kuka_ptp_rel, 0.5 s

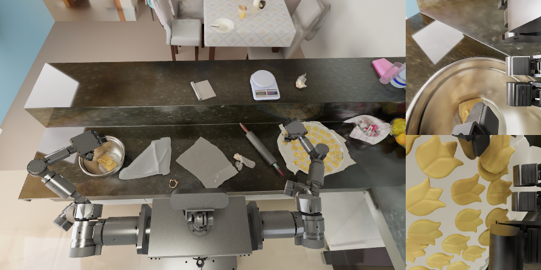R joints -66 70 -73 56 92 -39 65, 614 -623 30, 13 -22 -97, -96 21 -17, 40, tips -61 -66 137, -68 -114 135, -44 -131 133, -6 -90 63. L joints -99 -50 -144 86 -95 -106 -87, 459 565 195, 9 36 -93, 92 -39 -6, 23, tips -57 92 119, -58 117 115, -35 143 124, -11 105 33. Camera -102 6 1257, 50 -3 -86, -4 -100 2

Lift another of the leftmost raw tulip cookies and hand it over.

R: PTP_REL {A1 0.44, A2 0.04, A3 0.61, A4 -1.58, A5 0.93, A6 -0.45, A7 -2.00}
R: GRIP(41.8)
L: GRIP(24.5)
